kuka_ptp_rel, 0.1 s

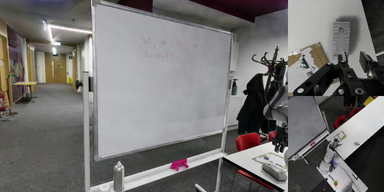R joints -22 3 -37 -135 5 138 -40, 262 -430 189, 3 1 -100, 40 92 2, 29. Camera -144 843 659, 86 -49 -15, -49 -87 4

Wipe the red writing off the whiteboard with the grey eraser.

PTP_REL {A1 -0.20, A2 1.95, A3 0.39, A4 0.23, A5 2.05, A6 1.20, A7 -1.30}
GRIP(70.8)
